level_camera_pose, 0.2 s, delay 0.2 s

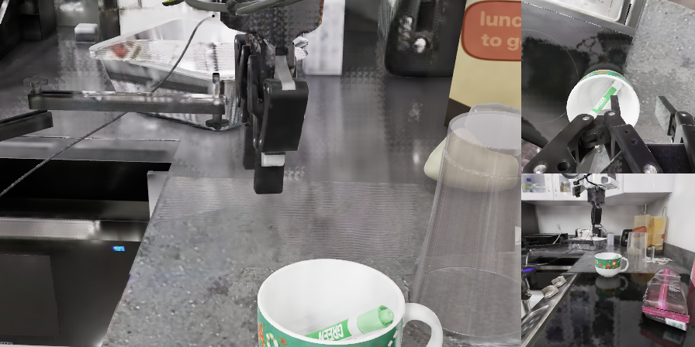R 1 278 582, -5 100 -3, -21 2 98, 42. Camera 475, 0 44 90, 100 0 0
R500569395495600497479502598042

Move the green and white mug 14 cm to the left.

R511581401499600499482501598043
